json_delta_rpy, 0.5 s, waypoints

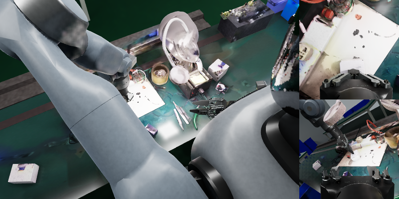R 264 -77 137, 59 75 -30, 52 -63 -58, 67. L 440 136 41, 2 -1 -100, -83 -56 -1, 0. Camera 4 244 861, 44 -23 -87, -46 -89 0

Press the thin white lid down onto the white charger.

{"right": {"position": {"x": 0.0, "y": -0.1, "z": -0.2}, "rotation": {"roll": 0.0, "pitch": 0.0, "yaw": 0.1}, "grip": 0.66}, "left": {"position": {"x": -7.7, "y": 3.1, "z": -6.2}, "rotation": {"roll": 0.4, "pitch": 1.0, "yaw": -0.1}}}
